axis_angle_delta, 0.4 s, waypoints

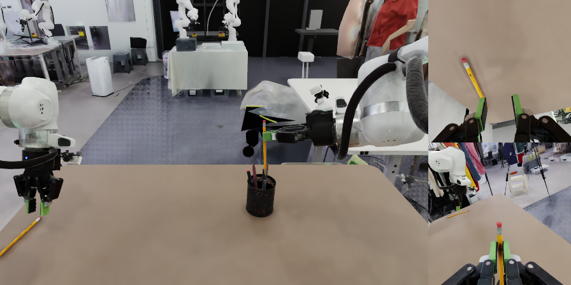R 610 -150 243, 32 92 -24, 90 -37 -23, 6. L 513 469 71, -40 5 -91, -24 -97 5, 35. Camera -108 -11 593, 89 1 -46, 1 -100 -1

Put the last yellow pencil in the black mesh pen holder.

right position: 0.6 0.6 0.2; rotation: 0.50 -0.71 0.49 3.7; gripper: 0.0
left position: -0.2 2.4 -0.8; rotation: 0.71 0.66 0.26 3.5; gripper: 3.4
